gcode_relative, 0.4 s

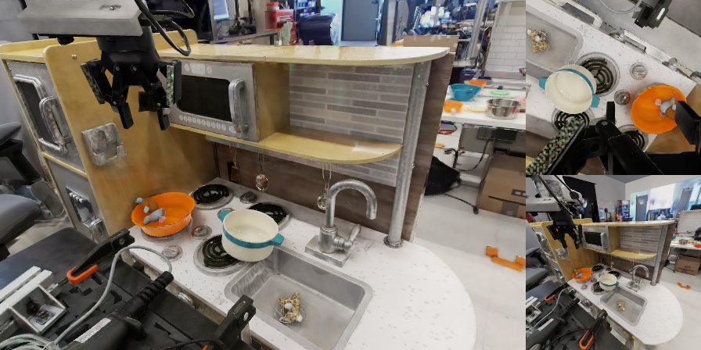R 436 134 350, 5 8 -100, -50 87 5, 58. Camera 182 -316 502, 67 57 -47, 62 -78 -6

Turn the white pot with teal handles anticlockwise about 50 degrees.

G91 G1 X22.7 Y-5.3 Z-42.8 A-1.3 B0.7 C5.2 S53.4
